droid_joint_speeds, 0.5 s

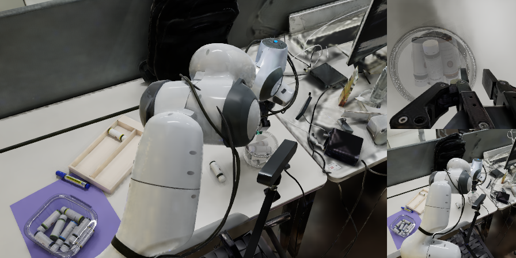R joints -38 52 -16 -81 16 129 51, 457 -559 92, -2 1 -100, 94 -35 -2, 22. Camera -171 6 1002, 59 -30 -75, -44 -90 0

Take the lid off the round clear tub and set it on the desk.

[0.00, 0.00, 0.00, 0.01, -0.01, 0.00, 0.01, 1.00]
